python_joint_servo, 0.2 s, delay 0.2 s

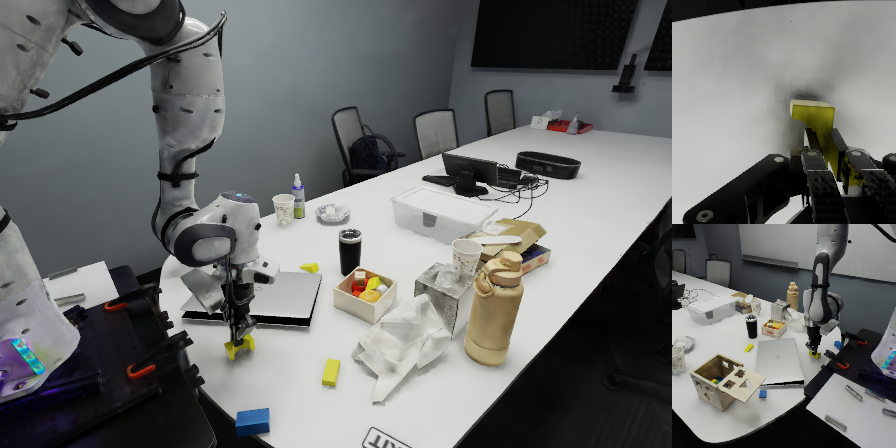R joints -3 39 -3 -149 -5 180 -3, 330 -31 43, -17 0 -99, -3 100 0, 13. Camera 128 -653 639, 56 70 -44, 77 -63 -1
arm.servo_j([-0.051, 0.688, -0.051, -2.599, -0.089, 3.134, -0.056])
arm.gripper.move(0.013)

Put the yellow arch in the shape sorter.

arm.servo_j([0.141, 0.402, -0.040, -2.644, -0.055, 2.895, 0.090])
arm.gripper.move(0.000)
